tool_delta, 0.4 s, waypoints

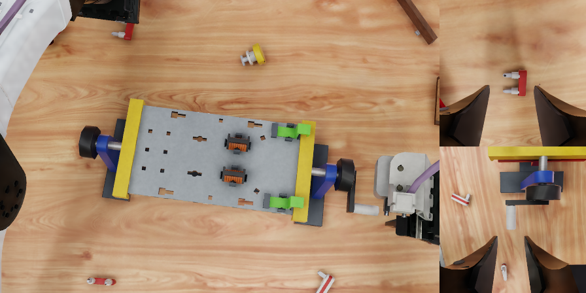R 220 614 70, -64 76 10, 13 -2 99, 33. L -173 703 407, 7 87 50, 99 0 -14, 55. Camera 755, 0 97 24, 100 0 0

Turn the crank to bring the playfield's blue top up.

R499499518500499500501 L498504512499500501499
